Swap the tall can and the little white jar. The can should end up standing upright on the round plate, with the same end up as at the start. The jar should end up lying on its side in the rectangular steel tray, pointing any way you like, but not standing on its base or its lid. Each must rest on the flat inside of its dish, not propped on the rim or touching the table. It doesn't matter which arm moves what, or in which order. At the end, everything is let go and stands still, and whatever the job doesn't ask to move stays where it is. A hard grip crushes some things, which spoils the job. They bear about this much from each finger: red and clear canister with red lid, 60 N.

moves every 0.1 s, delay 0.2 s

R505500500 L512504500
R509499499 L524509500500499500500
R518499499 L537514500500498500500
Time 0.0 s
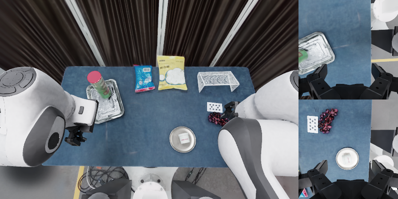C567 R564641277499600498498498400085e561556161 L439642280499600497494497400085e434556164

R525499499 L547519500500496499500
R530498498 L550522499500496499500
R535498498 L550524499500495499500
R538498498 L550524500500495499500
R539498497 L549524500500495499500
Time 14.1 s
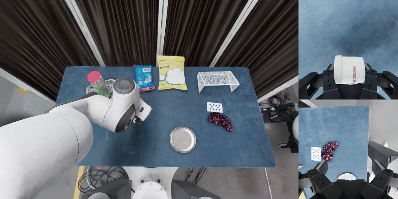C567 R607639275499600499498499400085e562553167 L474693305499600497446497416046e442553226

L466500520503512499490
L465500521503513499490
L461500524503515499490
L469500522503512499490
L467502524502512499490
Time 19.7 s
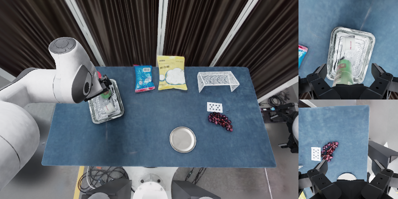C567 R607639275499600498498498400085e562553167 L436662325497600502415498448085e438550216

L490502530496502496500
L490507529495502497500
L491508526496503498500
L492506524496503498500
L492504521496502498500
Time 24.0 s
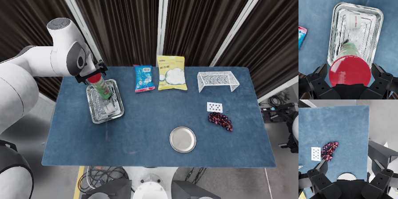C567 R607639275499600499498498400085e562553167 L428671346501600497413500451085e428559239

L499503500
L498502499
hold
hold
L500498500
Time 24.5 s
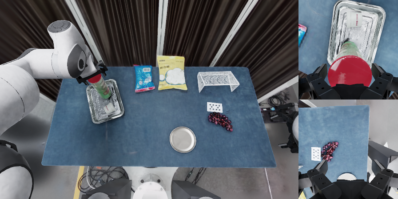C567 R607639275499600499498498400085e562553167 L428672347501600499414501449085e428559239

L501497499
L501497499
L500498499
hold
hold
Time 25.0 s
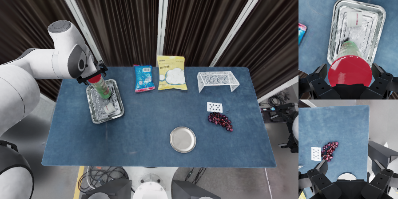C567 R607639275499600499498498400085e562553167 L428672347500600500414500449085e428558239

hold
hold
L500500500499500500460
L500499500499500500460
L500499500499500500460
L501499500499500500460
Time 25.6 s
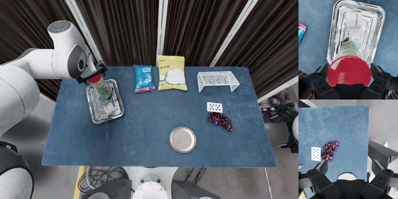C567 R607639275499600499498498400085e562553167 L428672346500600500414500449076e428558238

L501499500499500500460
L501499500499500500460
L500492500499500500460
L500484500
L500468501
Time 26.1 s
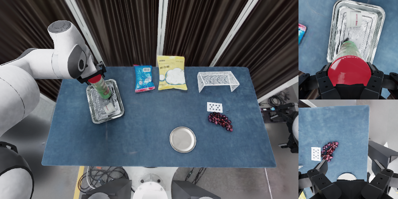C567 R607639275499600499498498400085e562553167 L428672346500600500414500449064e428558238

L500453502
L501442502
L503436501
L505453501
L507473501501501497490
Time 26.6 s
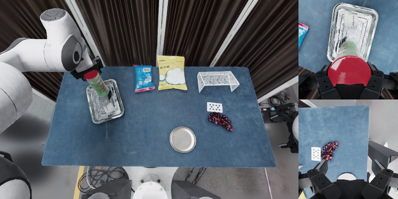C567 R607639275499600499498498400085e562553167 L426660346498600499414497449064e430556235

L508490501500501496490
L508500501499501495490
L507502501499501495490
L507502502500501495490
L505502502500502496490
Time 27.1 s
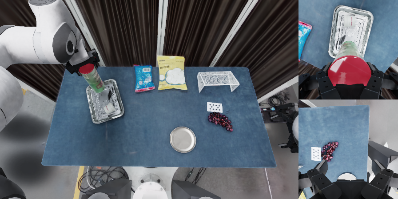C567 R607639275499600499498498400085e562553167 L426650346497600500415497448064e431554230

L503501502
L500500503
L499500503
L499499503
L499499502
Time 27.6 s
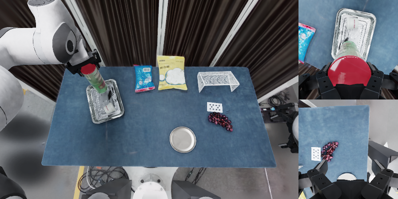C567 R607639275499600499498498400085e562553167 L428651346500600499414500449064e431554231

hold
hold
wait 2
L513500493
L524500485
L535500478
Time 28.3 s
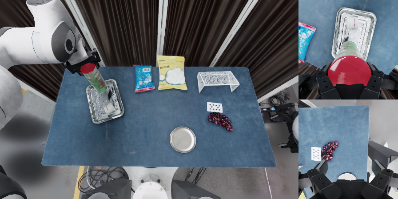C567 R607639275499600499498498400085e562553167 L428650346501600500414500450064e431554231

L541500470
L542499465501498502490
L531497469501497503490
L529497469502497503490
L529498470503497502490
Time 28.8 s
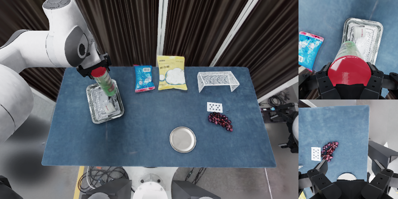C567 R607639275499600499498498400085e562553167 L441651341502600498412501452064e434553228

L534499468503497502490
L528500473503497502490
L529500472503497502490
L530500471503496502490
L534500469503496502490
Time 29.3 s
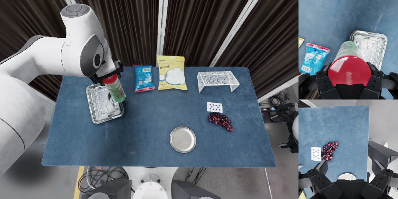C567 R607639275499600499498498400085e562553167 L454650333502600497412500452064e438551221

L527500474503497502490
L528500473504497502490
L529500472504497502490
L533501470503496502490
L526501474503497502490
